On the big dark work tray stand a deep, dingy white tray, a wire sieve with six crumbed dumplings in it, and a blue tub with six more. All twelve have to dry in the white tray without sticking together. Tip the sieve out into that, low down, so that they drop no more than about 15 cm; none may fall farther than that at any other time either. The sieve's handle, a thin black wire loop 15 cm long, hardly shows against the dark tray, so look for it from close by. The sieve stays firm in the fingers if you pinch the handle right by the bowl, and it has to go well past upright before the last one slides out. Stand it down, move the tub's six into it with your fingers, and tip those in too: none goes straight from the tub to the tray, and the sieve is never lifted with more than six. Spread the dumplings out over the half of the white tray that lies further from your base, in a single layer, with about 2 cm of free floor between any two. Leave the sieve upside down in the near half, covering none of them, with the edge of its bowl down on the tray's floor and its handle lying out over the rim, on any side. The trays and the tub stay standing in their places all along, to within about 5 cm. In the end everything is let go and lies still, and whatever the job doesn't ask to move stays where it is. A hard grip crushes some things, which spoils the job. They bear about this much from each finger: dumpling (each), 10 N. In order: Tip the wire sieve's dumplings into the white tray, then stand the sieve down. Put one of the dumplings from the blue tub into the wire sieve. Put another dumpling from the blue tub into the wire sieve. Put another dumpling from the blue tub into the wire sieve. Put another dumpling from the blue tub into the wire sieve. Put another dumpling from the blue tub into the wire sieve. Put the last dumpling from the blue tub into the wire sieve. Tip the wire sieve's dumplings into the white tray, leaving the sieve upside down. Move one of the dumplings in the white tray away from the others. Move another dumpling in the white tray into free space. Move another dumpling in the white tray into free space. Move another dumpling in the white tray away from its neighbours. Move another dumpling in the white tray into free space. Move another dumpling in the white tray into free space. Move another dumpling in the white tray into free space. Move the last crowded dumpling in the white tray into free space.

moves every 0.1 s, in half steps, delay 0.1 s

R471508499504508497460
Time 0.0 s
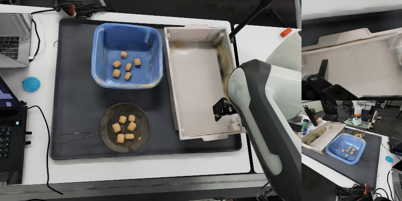C573 R590655274499594466400502509088e559550186

R443516497508518493460
R414524496512526490460
R421518495514522491466
R417516491515524492476
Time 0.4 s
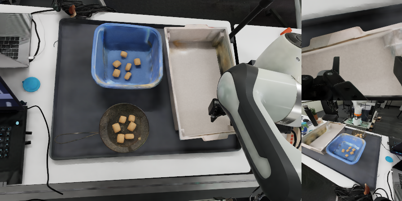C573 R584658274500595468401505515060e558550185

R415514490518528491486
R407518488518532491500
R425512488515526492500
R421514488515526492500
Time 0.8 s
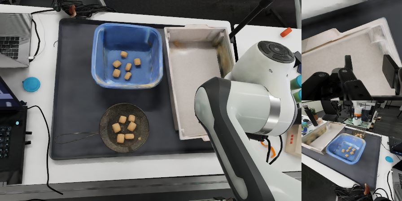C573 R573661274502596473404509526040e556550180

R418516489517528493500
R406520490518530491500
R424516490514524494500
R422516489515526492500
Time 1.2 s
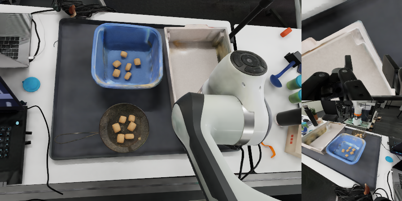C573 R561664273504598479408512538040e555550176

R421516491517528493500
R411520490518532491500
R427514489514526494500
R425516488514526494500
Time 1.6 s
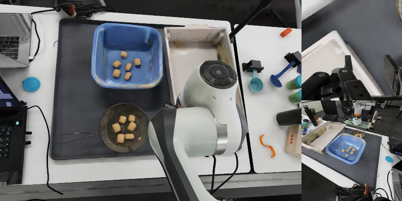C573 R550667273506599484414513549040e553550173

R422516489514528494500
R412520491517532493500
R429516490514526494500
R426516491514526494500
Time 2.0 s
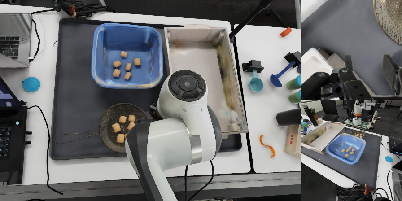C573 R539670272509599489421514560040e551550171

R423518492514528494500
R413522493515532492500
R429518494513524493500
R424522494513526493500
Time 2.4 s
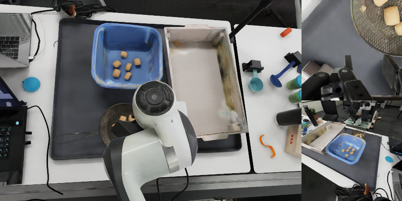C573 R527672271513599495429513570040e549550171

R423526496513528493500
R415530499514530491500
R432524501511522492500
R427524505512524490500
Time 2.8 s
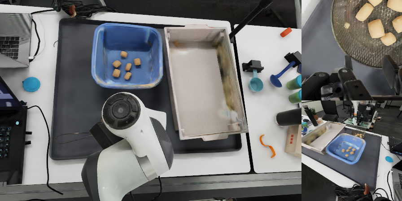C573 R516676268516599499439511579040e546550173

R423522510512526490500
R411526510513530489500
R426522511511524492500
R424524512508524493500
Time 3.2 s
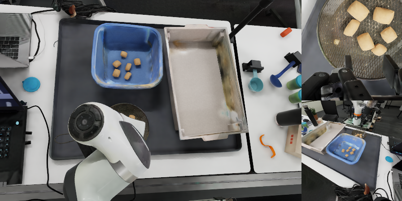C573 R505678267521598503449508586040e544550178

R422524511511526492500
R418526511512528490500
R428522508506524492500
R435520507505522491500
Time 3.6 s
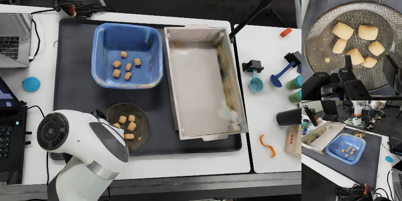C573 R494682267525596507459504591040e541551187

R445516510504522493500
R450514510504520493500
R454512506504518493500
R461510505504514493500
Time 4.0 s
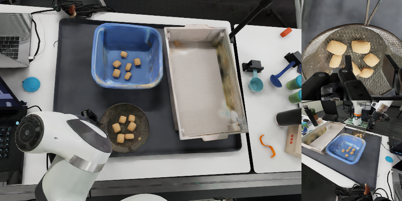C573 R487684267528596508468502595040e540553196

R467506503504512493500
R473504504501510494500
R476504503501510494500
R478502504501508494500
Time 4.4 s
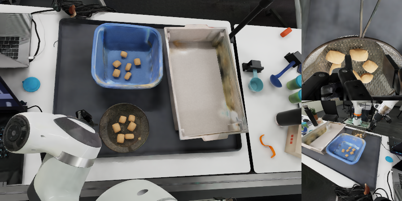C573 R482686267530595508472501596040e539554202

R478504504503508495500
R482502504503506495500
R487500502503504495500
R494498503500504496500
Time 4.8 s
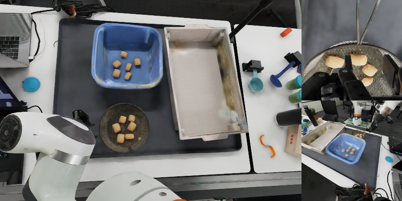C573 R480687267531595508475500597040e538556205

R495496504
R497496505
R498496504
R498498504
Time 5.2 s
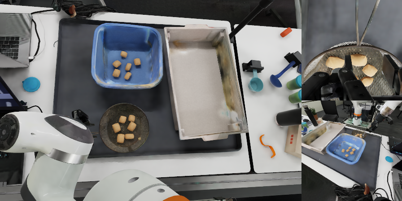C573 R479686267532595508476500597040e538556206

hold
hold
hold
hold
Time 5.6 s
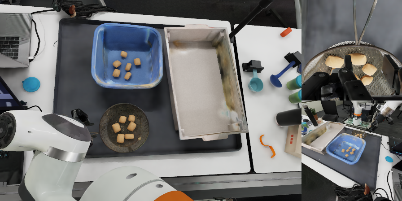C573 R479686268533594507477501597040e538556207

hold
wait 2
R500526496
R501552494
R499554493
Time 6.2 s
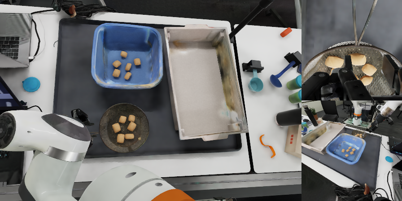C573 R479687268533594508476500597040e538557208

R500566491
R497568494
R496564495
R496554495
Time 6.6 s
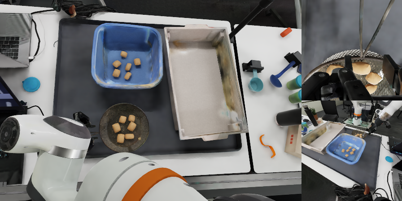C573 R479695266535593507476501597040e537560214

R501546498
R504536502
R505532503
R505528503e490500497
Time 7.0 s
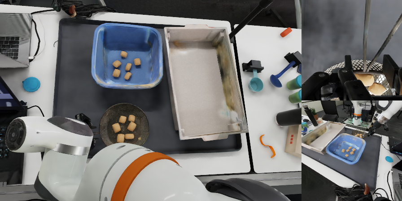C573 R480700266535593507477502597040e536562218

R509524500e491498491
R512520499
R508512497
R510508498
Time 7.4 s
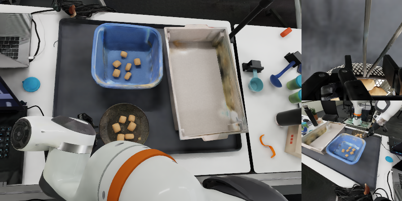C573 R481703267535593507477501597040e535563218

R511504501
R509502500
R507502499502498505500
R505500498502498505500
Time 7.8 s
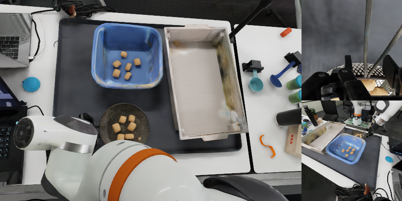C573 R482704267535593507478502597040e535563219

R505500498502498505500
R505500498502498505500
R505500498502498505500
R507498499
R507494499
R504494500
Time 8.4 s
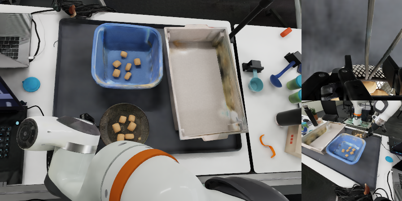C573 R482705267533594507478501597040e535562218

R503494499
hold
hold
hold
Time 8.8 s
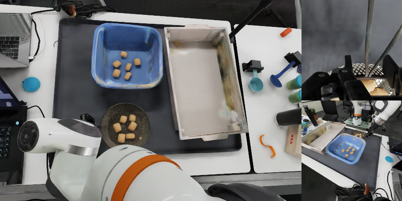C573 R483704267533594509477499597040e535561216

hold
hold
R496502498
R496502498
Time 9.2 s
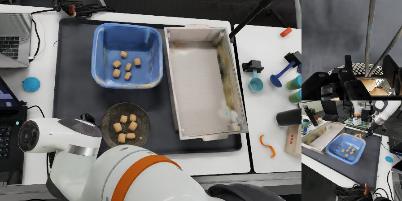C573 R483704267533594509476499597040e535561216

R496502498497502501460
R496502498497502501460
R498502499500500500464
R497500501500500500474
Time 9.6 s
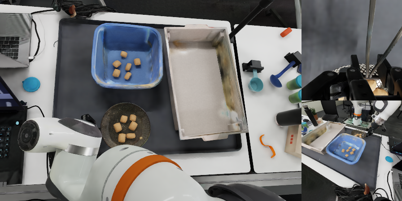C573 R483704267533594508477500597022e535561216

R497500501500500500484
R497500501500500500486
R500452500499496506486
R501406498495492513486
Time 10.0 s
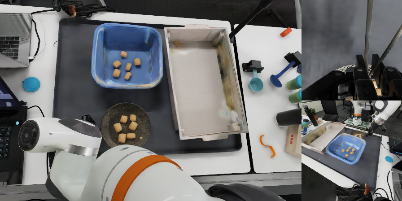C573 R483704267533594508477500597015e536561215

R516362495496480516490
R537332494499468515490
R545368492505472507490
R562372485508466506490
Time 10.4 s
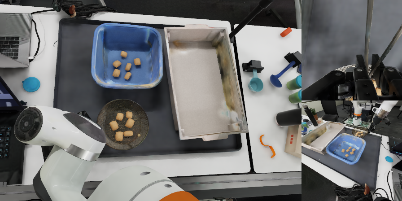C573 R481688267523597503468504595015e539555203

R571376481506462505490
R590386488502456505490
R606390501504452505490e554496339
R617420505504452500490e554502370
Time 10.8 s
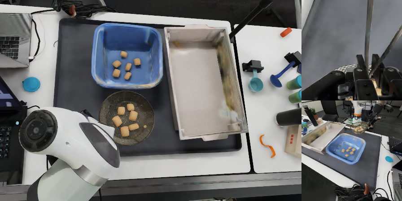C573 R487672267516599507450501586015e543551180

R617448505501454498490
R601472501499464497490
R595486504498466499490
R593490512500464500490
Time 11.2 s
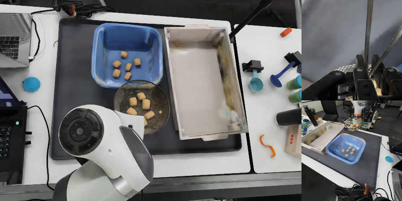C573 R503663270513599511432501573015e550551167

R588492517502464501490
R593492521502464501490
R594492522503464499490
R594492524503464499490
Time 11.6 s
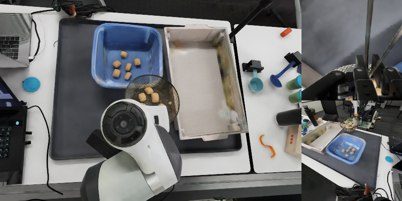C573 R515663273509599511420501560015e554551164

R597490530504462497490
R600490534504462497490
R603490536505462496490
R604492538505462496490
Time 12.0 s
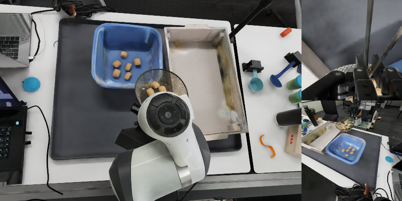C573 R527662277505599511410499544015e557551163

R605492541504462493490
R604492543504462493490
R577494533504474493490
R576494540502474492490
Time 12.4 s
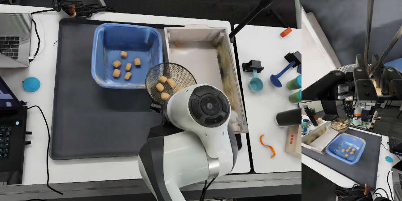C573 R541661282502599512404498527015e560551164

R580494546500472491490
R590494556498466490490
R577496551500474491490
R581496556498474490490
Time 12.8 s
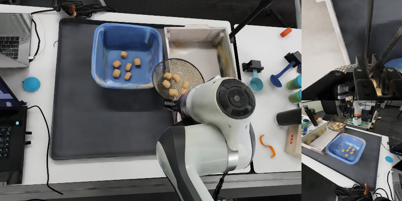C573 R551661286500599512401498513015e562551166

R582498559497472489490
R591496563497468489490
R574498552497476489490
R575498555495476488490
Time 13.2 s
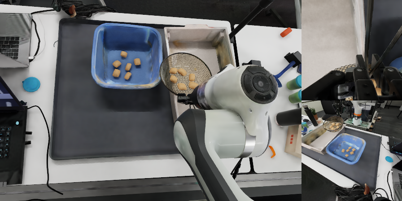C573 R561660292500599512400500499015e562550172

R574496557493472487490
R582496563492468489490
R568496551492476489490
R566496555491476491490
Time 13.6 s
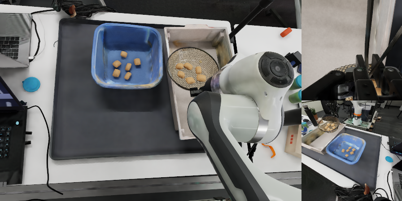C573 R571660299502599511401503486015e562550180

R564496558490474493490
R571494566488470492490
R559494555490476493490
R562496559490476493490
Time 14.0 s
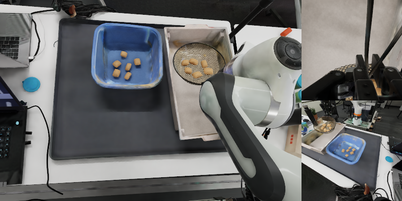C573 R581660306504600509404506472015e562551188

R563498564490474493490
R572496569488470492490
R562496559490478493490
R564496563490476493490
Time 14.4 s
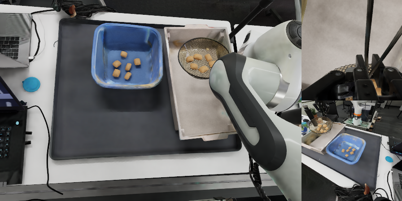C573 R589659314505600507409508459015e561552198

R567496566488474492490
R575496573488472492490
R563496560490478493490
R566498564490478493490
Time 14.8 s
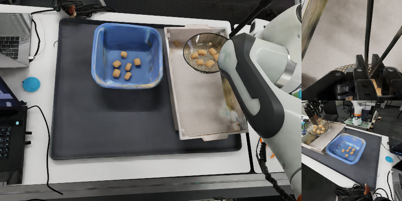C573 R598659322508600505416509447015e560555208

R567498566490474493490
R572496574488472492490
R558496562490478493490
R560496567490476488490
